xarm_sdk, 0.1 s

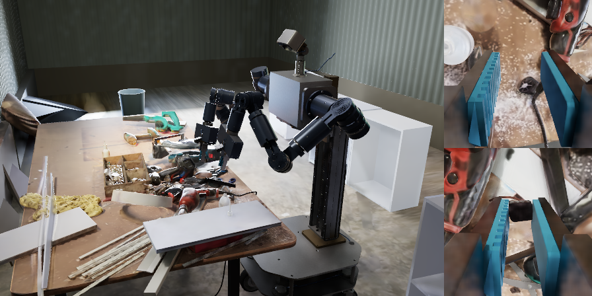R 469 -50 171, 25 16 -96, 13 -98 -13, 13. L 443 162 214, 20 -21 -96, 0 -98 21, 23. Camera 994 1677 881, -32 -88 -34, -94 34 0
right.set_servo_cartesian([469.0, -50.1, 171.0, -172.3, -15.2, 5.3])
right.set_gripper_position(118)
left.set_servo_cartesian([443.3, 162.2, 213.5, 167.6, -11.0, 2.6])
left.set_gripper_position(211)

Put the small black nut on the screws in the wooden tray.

right.set_servo_cartesian([489.6, -59.1, 205.9, -167.6, -21.9, 3.8])
right.set_gripper_position(61)
left.set_servo_cartesian([442.9, 160.1, 212.9, 167.6, -10.9, 2.6])
left.set_gripper_position(203)
